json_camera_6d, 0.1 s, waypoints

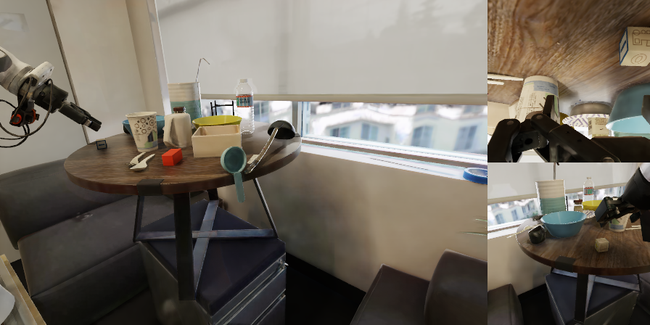R -454 -111 754, 67 52 53, -47 -25 85, 88. Camera 206, -5 -94 -34
{"arm": {"position": [-0.454, -0.111, 0.754], "rotation": [-0.573, 0.816, -0.077, -0.469, -0.249, 0.847], "gripper": 0.088}}

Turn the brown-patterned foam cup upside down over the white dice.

{"arm": {"position": [-0.417, -0.114, 0.734], "rotation": [-0.498, 0.867, 0.012, -0.466, -0.280, 0.839], "gripper": 0.088}}
